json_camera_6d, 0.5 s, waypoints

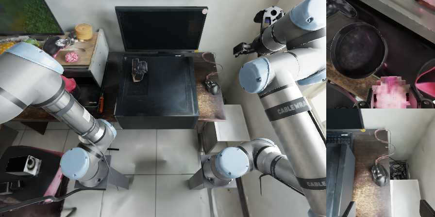R 340 -217 686, 1 0 100, 100 0 -1, 88. L -796 -130 892, -10 32 94, 84 -47 25, 53. Camera 926, 0 -49 -87
{"right": {"position": [0.340, -0.217, 0.686], "rotation": [-0.004, -1.000, -0.004, 1.000, -0.003, -0.007], "gripper": 0.088}, "left": {"position": [-0.796, -0.130, 0.892], "rotation": [-0.527, -0.821, 0.221, 0.843, -0.473, 0.255], "gripper": 0.053}}

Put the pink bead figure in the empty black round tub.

{"right": {"position": [0.340, -0.217, 0.686], "rotation": [-0.004, -1.000, -0.004, 1.000, -0.003, -0.007], "gripper": 0.088}, "left": {"position": [-0.880, -0.064, 0.970], "rotation": [-0.488, -0.841, 0.233, 0.868, -0.438, 0.236], "gripper": 0.013}}
